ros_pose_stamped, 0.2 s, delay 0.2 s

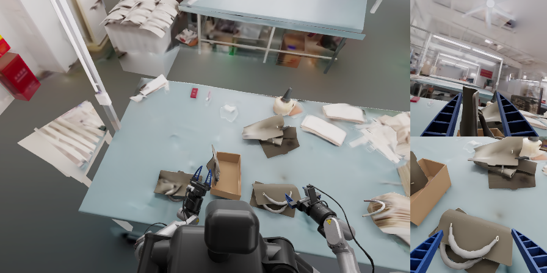R 345 -427 244, 77 28 -58, 37 -93 3, 102. L 444 55 266, 81 -30 50, -47 -84 26, 51. Camera -89 46 1387, 56 2 -83, 4 -100 1
right_pose: {position: {x: 0.3450, y: -0.4266, z: 0.2441}, orientation: {x: -0.871, y: -0.172, z: -0.454, w: 0.073}}
right_gripper: {position: 0.1022}
left_pose: {position: {x: 0.4436, y: 0.0555, z: 0.2663}, orientation: {x: 0.499, y: -0.015, z: 0.820, w: 0.281}}
left_gripper: {position: 0.0513}

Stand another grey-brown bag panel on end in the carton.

left_pose: {position: {x: 0.4311, y: 0.0528, z: 0.2744}, orientation: {x: 0.501, y: -0.010, z: 0.818, w: 0.283}}
left_gripper: {position: 0.0403}
